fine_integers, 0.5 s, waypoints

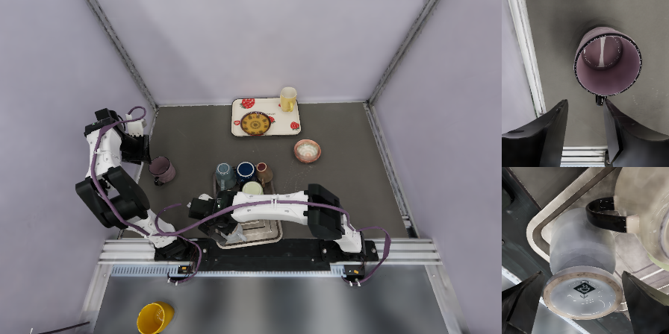R 70 122 78, 12 18 -98, 85 -53 0, 85. L 315 463 151, 34 0 -94, 0 -100 0, 39. Camera -108 18 852, 48 3 -88, 0 -100 -4
7018,12191,7789,-26423,-14698,-2981,8520,31454,46259,15081,30902,45,5464,3929

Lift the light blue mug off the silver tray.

7116,12344,8219,-26247,-14589,-3254,4391,31416,46279,14865,30909,20,5430,3970
